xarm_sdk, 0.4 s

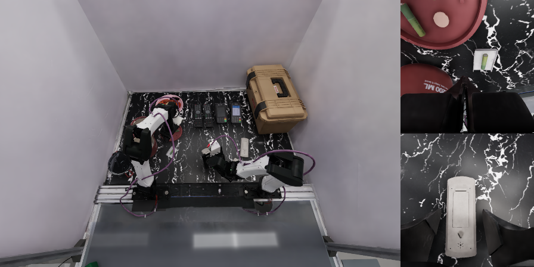R 198 -25 29, 78 38 -51, 43 -90 0, 68. L 291 227 71, -3 2 -100, -52 -85 0, 0. Camera -179 32 952, 50 0 -86, -1 -100 0
right.set_servo_cartesian([198.3, -24.9, 29.2, -179.7, -59.6, 25.4])
right.set_gripper_position(627)
left.set_servo_cartesian([290.7, 227.0, 71.2, 180.0, 2.3, -31.5])
left.set_gripper_position(0)

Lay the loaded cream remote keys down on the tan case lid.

right.set_servo_cartesian([198.8, -23.5, 21.6, -179.3, -59.8, 25.2])
right.set_gripper_position(630)
left.set_servo_cartesian([290.6, 226.9, 71.1, 180.0, 2.4, -31.5])
